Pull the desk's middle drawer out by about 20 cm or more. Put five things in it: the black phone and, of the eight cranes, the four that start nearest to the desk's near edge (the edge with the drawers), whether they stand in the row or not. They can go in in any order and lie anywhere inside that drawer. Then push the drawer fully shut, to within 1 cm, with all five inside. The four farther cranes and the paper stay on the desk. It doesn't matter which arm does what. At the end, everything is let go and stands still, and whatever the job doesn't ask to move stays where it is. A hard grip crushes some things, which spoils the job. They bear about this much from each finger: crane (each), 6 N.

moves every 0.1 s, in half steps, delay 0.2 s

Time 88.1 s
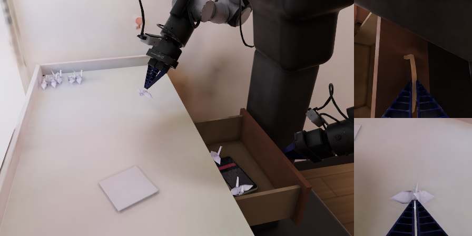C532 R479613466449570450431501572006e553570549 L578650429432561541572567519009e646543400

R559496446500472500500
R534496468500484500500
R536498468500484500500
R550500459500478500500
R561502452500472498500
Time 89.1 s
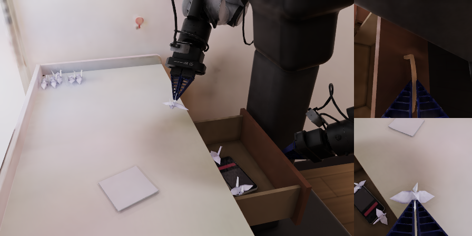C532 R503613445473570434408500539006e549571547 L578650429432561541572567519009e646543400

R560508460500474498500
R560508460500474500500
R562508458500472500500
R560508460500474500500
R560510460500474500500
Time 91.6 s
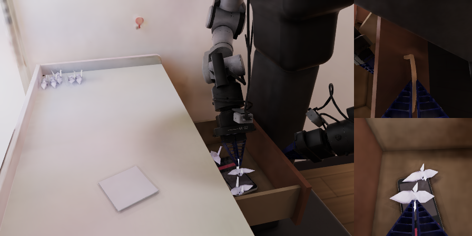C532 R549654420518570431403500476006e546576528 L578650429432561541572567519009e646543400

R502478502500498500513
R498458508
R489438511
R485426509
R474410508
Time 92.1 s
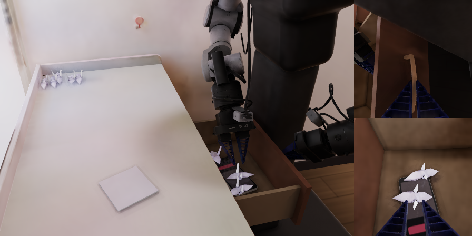C532 R549650421519571432403501475026e543575529 L578650429432561541572567519009e646543400

R468400508
R464396508
R467396510
R467400510
R466400508
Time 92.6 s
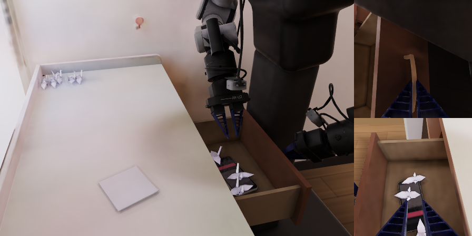C532 R542627424519571432403501475026e537572535 L578650429432561541572567519009e646543400

R472424506
R480444503
R492474502
R496490500
hold
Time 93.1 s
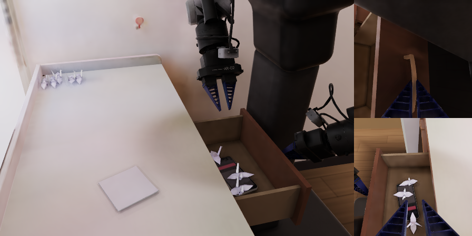C532 R536609426519570431403501475026e529568536 L578650429432561541572567519009e646543400

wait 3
R488502499500504500500e502500500
R454502499500514502500e502500502
R408506501500526504500e502500504
R364506510500538504500e502500504
R327506526502548506500e504500506
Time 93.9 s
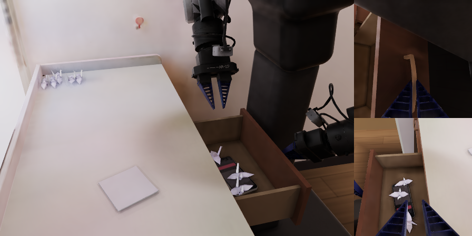C532 R530608426513570430402500481026e529568536 L578650429432561541572567519009e646543400

R298506548502558506500e504500506
R282504575500564504500e505500510
R276502607500568504500e507500512
R280502641500572502500e509500512
R298502668498574500500e509500514
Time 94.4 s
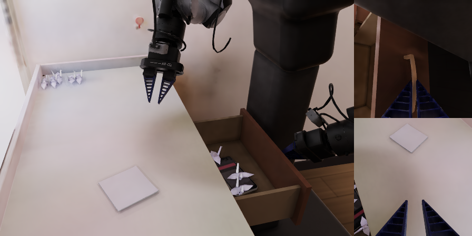C532 R482609438477571433404495528026e529568538 L578650429432561541572567519009e646543400

R321504693498574498500e511498515
R352508705496572498500e511498515
R382510709496568498500e513500515
R416514701496560496500e511500513
R443512680496552496500e509500512
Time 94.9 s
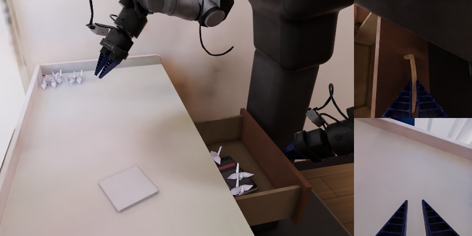C532 R436609484441570459440496580026e531567542 L578650429432561541572567519009e646543400

R465514650496544496500e509500510
R481512611496532496500e506500506
R492510567498518498500e504500504
R500506528500508500500e504500502
R502504506
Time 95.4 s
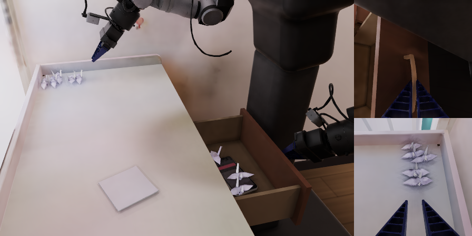C532 R424611521431570481474500597026e534567544 L578650429432561541572567519009e646543400

hold
hold
hold
R486516495
R469528492
R461536488
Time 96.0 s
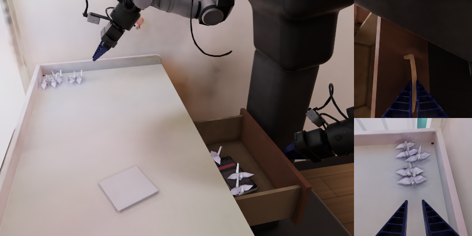C532 R423612524430570483477500597026e533567544 L578650429432561541572567519009e646543400

R463534488
R469532490
R482522493500502498500
R488518495
R488518495
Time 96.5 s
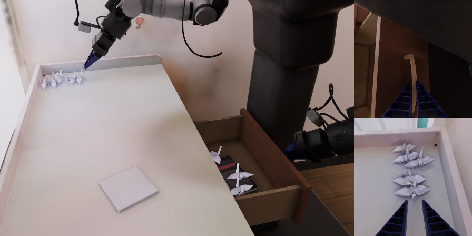C532 R415619522430570483477500597026e527566540 L578650429432561541572567519009e646543400

R488518495
R492514496
R494512496
R494512496
R492512494
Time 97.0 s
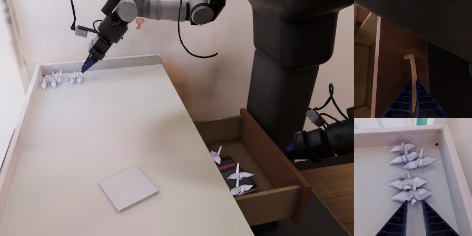C532 R412622521431570484478500598026e524565538 L578650429432561541572567519009e646543400

R492512494
R496512494
R498508496
R500502496
hold
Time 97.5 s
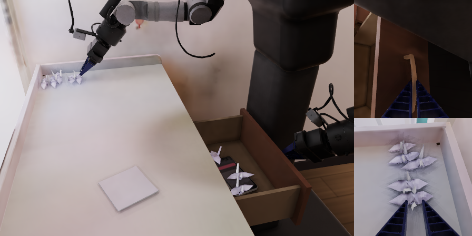C532 R410625521431570484478500598026e522564536 L578650429432561541572567519009e646543400

hold
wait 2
R500502500500500500481
R500500500500500500481
R500500500500500500490
hold
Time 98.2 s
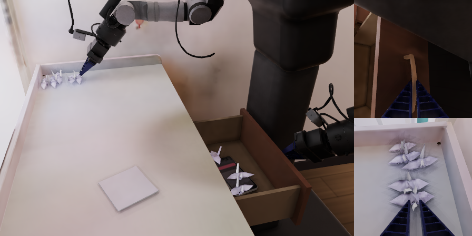C532 R410625520431570484478500598012e522564536 L578650429432561541572567519009e646543400

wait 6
R502496500
R504490500
R512486505
R519488511
R525484515
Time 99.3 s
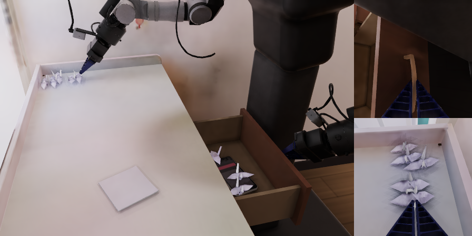C532 R411624520431570483477501597005e523564537 L578650429432561541572567519009e646543400

R531480516
R527464516
R523452515
R513442509
R508446508
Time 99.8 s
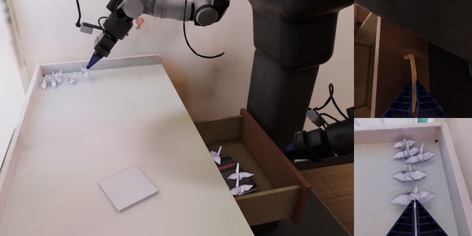C532 R418618522431571484477501597005e528566540 L578650429432561541572567519009e646543400

R502466506
R500488506
R500500504
R500500504
R500500504
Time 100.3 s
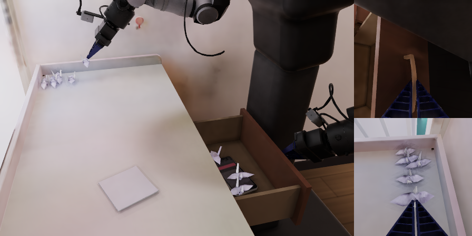C532 R419610523431570484477500597005e529566543 L578650429432561541572567519009e646543400

R500500504
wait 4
R501500490500496500500e498500500
R508500459502488500500e500500498
R519500417506474502500e500502496
R534502372508460502500e500504492
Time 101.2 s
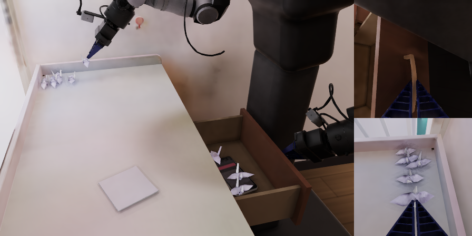C532 R419610522431570483476500597005e529566543 L578650429432561541572567519009e646543400

R555506340510450501500e499504490
R581510317510442501500e501506490
R612512299508434502500e503506490
R644514295506430502500e505508490
R677516303504426500500e507508490
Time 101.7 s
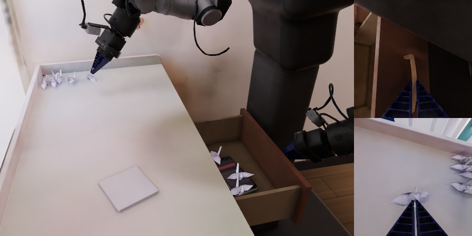C532 R433612486442572462440493580005e529567541 L578650429432561541572567519009e646543400

R706516317502424498500e507508490
R727514342500426496500e508508492
R739508370498428494500e508506492
R739502402498432494500e508506494
R724496433496438494500e508506494
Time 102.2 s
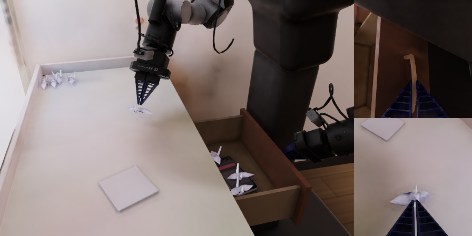C532 R482615441477573436404493527005e531568539 L578650429432561541572567519009e646543400

R704490456494446492500e508504496
R669488476496456492500e506504496
R626488489496468494500e504504496
R574490494498480496500e502502498
R532494496498492498500e500500498
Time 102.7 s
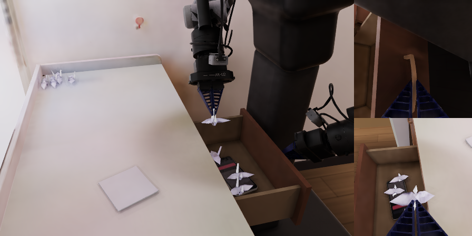C532 R532614428513571431402499481005e533570538 L578650429432561541572567519009e646543400

R508498498
hold
hold
hold
R502520500
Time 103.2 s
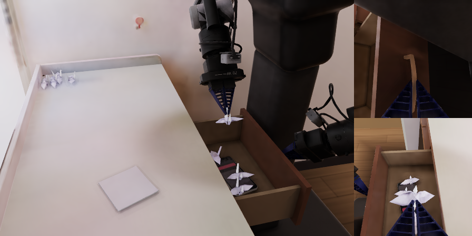C532 R538613427518570431403501475005e533570538 L578650429432561541572567519009e646543400

R502538500
R502562504
R502572502
R502568504
R502568502
R502572500
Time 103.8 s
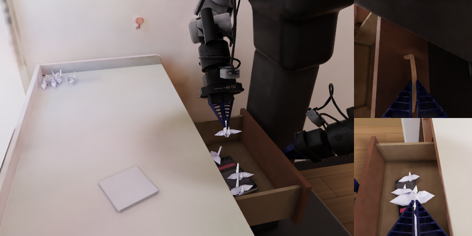C532 R538625427518570431403500475005e536571538 L578650429432561541572567519009e646543400

R504570502
R502570502
R502572502
R502560504
R502546502
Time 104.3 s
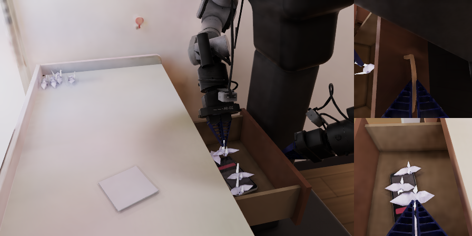C532 R538642427518570431403500475005e538572536 L578650429432561541572567519009e646543400

R500540498
R500538500
R500534500
R502518500500500500521
R502504500500500500521
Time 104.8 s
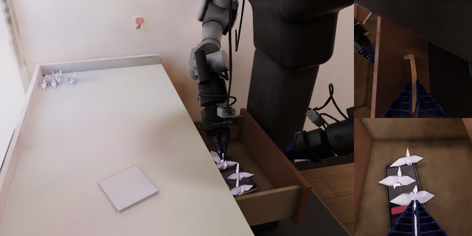C532 R539653427518570431403500475005e539573534 L578650429432561541572567519009e646543400

R500480504500498500513
R498460506
R492440508
R491426511
R489412513
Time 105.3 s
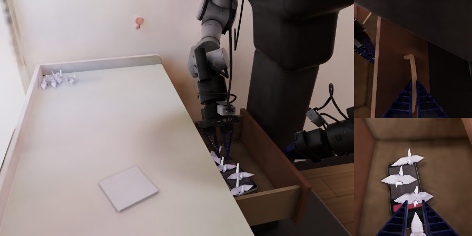C532 R539650429519571432403501474026e538572535 L578650429432561541572567519009e646543400

R487400513
R485396513
R483396513
R483398513
R485400513
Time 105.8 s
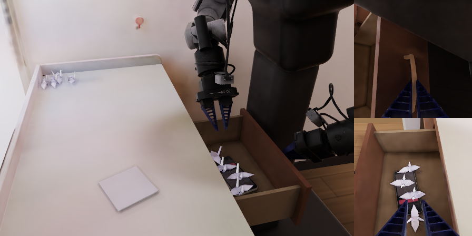C532 R536628433519571432403501475026e534568543 L578650429432561541572567519009e646543400

R487422511
R490444507
R494472502
R496490498
hold
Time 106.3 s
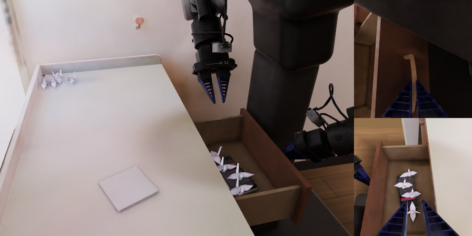C532 R534609436519570431403501474026e529564547 L578650429432561541572567519009e646543400

hold
L476500497
L451500491
L429500484
L425500484
L425500484
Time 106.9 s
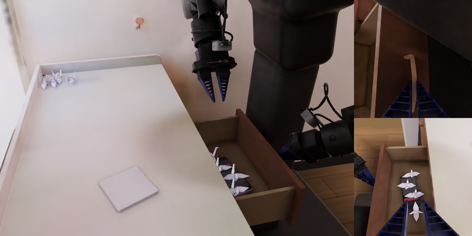C532 R533608436519570431403500474026e528563547 L572650427432561541572567519009e645544397

L449500491
L451500491
L441500489
L425500484
L451500493
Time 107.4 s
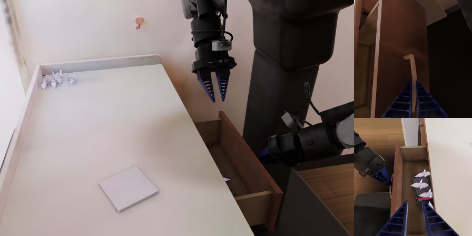C532 R533608436518570431403500474026e528563547 L557650423432561541572567519009e639549389

L451500493
L441500489
L431500488
L453500493
L462500496
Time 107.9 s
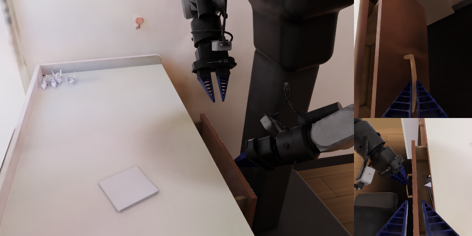C532 R533608436518570431403500474026e528563547 L542650419432561541572567519009e630554380

L466500496
L466500496
L474500500
L480500501
L484500501
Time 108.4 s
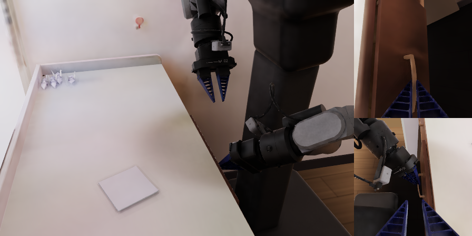C532 R533608436518570431403500474026e528563547 L532650417432561541572567519009e623557374

L488500503
L492500502
L492500502
L490500503
L488500503
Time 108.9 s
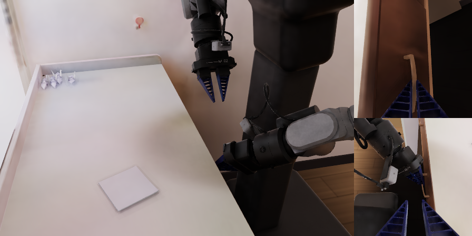C532 R533608436518570431403500474026e528563547 L528650416432561541572567518009e619558372

L492500502
L494500504
L494500504
L494500504
L494500504
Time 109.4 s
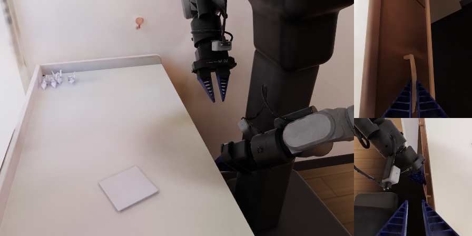C532 R533608436518570431403500474026e528563547 L527650416433561541572567518009e618558371

L494500504
L494500504
L494500504
L494500504
L494500504
L494500504
L494500504
L494500504
L494500504
L494500504502500500518
L494500504502500500518
L498498502502500500514
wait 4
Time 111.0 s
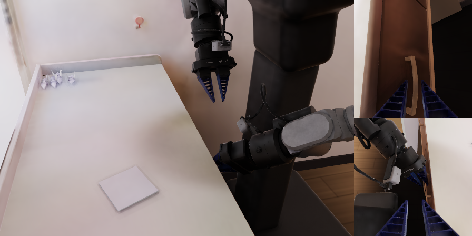C532 R533608436518570431403500474026e528563547 L527650416433561542572567519025e618557371

L512490493
L521480487
L535466478
L541456474
L537462478
L525470484
L510482493
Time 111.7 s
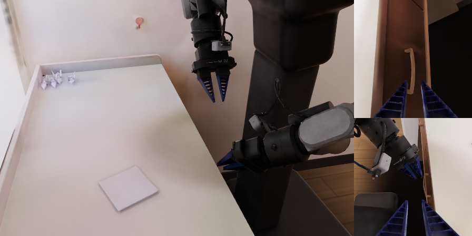C532 R533608436518570431403500474026e528563547 L535644411433561542573566519025e624551368

L500492498
L496494500
L498496500
L498496500
L498496500
L496496502
L498498500
hold
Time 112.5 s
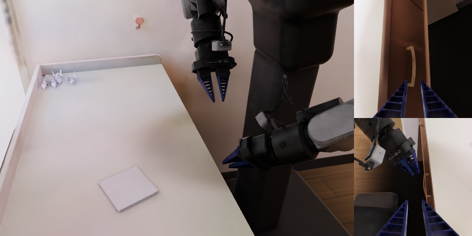C532 R533608436518570431403500474026e528563547 L537642410433561542572566519025e626547368

hold
hold
hold
hold
hold
